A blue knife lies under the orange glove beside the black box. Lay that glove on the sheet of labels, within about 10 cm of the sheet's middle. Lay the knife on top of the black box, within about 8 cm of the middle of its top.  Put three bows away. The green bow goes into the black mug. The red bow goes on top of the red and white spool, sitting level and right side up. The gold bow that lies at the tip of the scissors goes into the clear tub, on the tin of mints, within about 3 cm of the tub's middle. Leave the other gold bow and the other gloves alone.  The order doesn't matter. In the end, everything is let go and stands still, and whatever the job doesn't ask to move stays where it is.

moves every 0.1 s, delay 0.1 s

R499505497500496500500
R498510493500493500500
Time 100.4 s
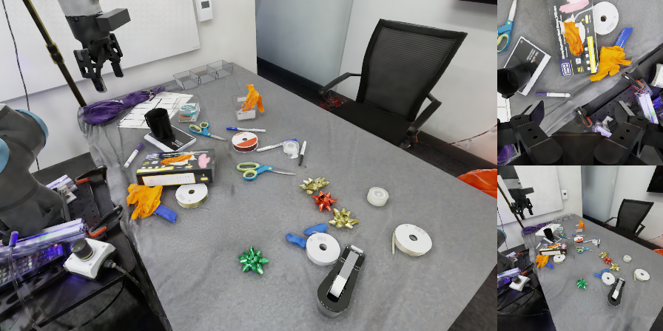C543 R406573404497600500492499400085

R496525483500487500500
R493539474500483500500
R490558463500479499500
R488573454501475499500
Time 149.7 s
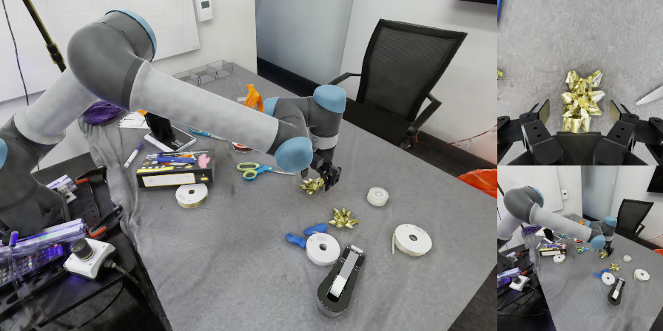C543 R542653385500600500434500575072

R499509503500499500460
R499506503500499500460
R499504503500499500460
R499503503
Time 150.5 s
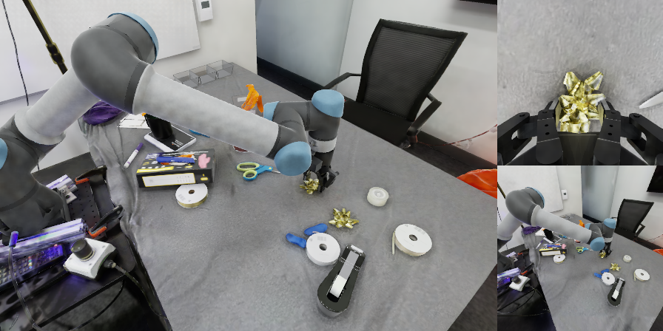C543 R542655386500600500434500575044

R499500500500500500460
hold
R499494500
R499487500
R498472502
R497458503
R484447515
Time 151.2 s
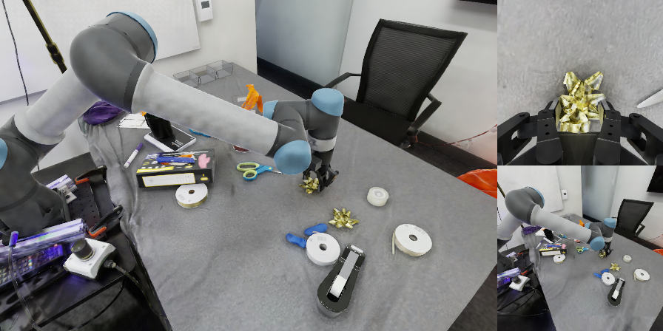C543 R542653386500600500434500575044

R472440527
R455441543500499500490
R441445555500498500490
R431451565500497500490
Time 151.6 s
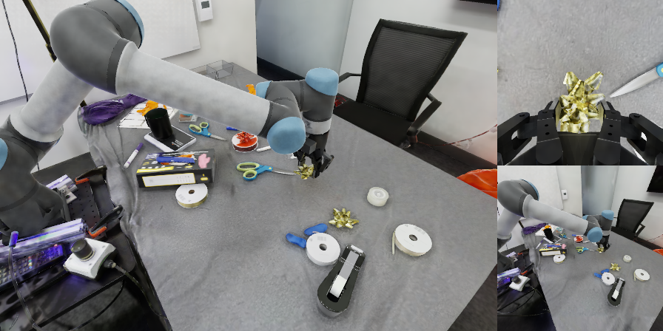C543 R534641394499600500433500574044

R424457570500496499490
R421463573500496499490
R419468575500495499490
R418472575500495499490
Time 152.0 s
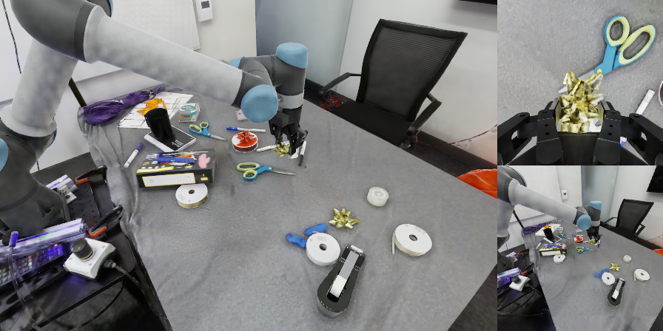C543 R516632411499600499431500572044

R417474576500494499490
R417477576500494499490
R417479577501494499490
R416481577501494499490
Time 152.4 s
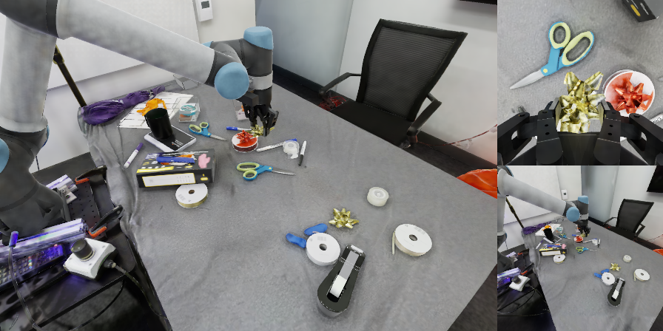C543 R499627427499600499427500569044

R416483577501494499490
R416484577500494500490
R416486577500494500490
R416487578500494500490
